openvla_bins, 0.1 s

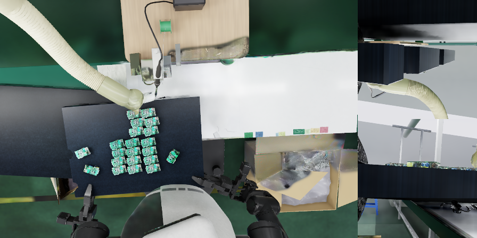R 67 246 1162, -95 -31 -8, 0 -25 97, 29. L -379 285 1164, 18 -95 -24, -1 24 -97, 29. Camera 1176, 0 16 -99

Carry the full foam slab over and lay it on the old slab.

123 128 128 129 129 124 0 123 128 128 128 129 124 0
